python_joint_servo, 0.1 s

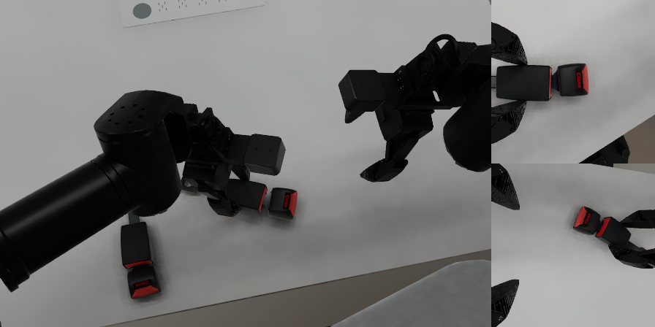R joints -31 -42 41 -103 19 37 80, 435 -185 96, 0 34 -94, 100 0 0, 92. L joints -61 27 -87 -83 1 26 -62, 414 10 35, -16 -30 -94, -90 45 1, 49. Camera 157 50 895, 34 -6 -94, -19 -98 0
right.servo_j([-0.537, -0.738, 0.707, -1.791, 0.336, 0.650, 1.403])
right.gripper.move(0.092)
left.servo_j([-1.062, 0.469, -1.527, -1.453, 0.026, 0.457, -1.081])
left.gripper.move(0.049)

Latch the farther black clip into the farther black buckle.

left.servo_j([-1.102, 0.472, -1.563, -1.380, -0.002, 0.238, -1.144])
left.gripper.move(0.006)
